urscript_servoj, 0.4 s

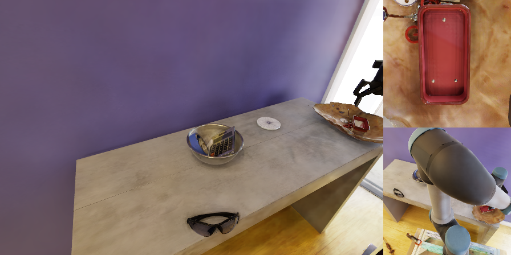R joints -222 -92 138 -137 -90 20, 352 -140 132, -1 -1 -100, -89 -46 1, 85. Camera 138 768 477, 73 -40 -56, -49 -87 -1
servoj([-3.8770, -1.6017, 2.4171, -2.3856, -1.5755, 0.3553])
rq_move(0)

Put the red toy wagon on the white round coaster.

servoj([-3.8800, -1.5659, 2.4231, -2.4270, -1.5759, 0.3465])
rq_move(45)
